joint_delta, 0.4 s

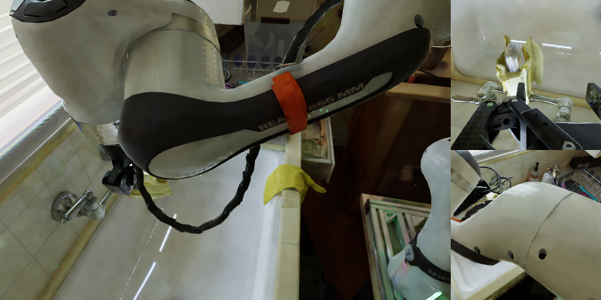R joints 43 12 -28 -95 -18 109 18, 632 108 461, 15 -35 -93, -2 94 -35, 70. Camera 391 433 828, 18 -73 -66, -97 -24 0

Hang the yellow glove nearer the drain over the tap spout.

R500481504465518520501500
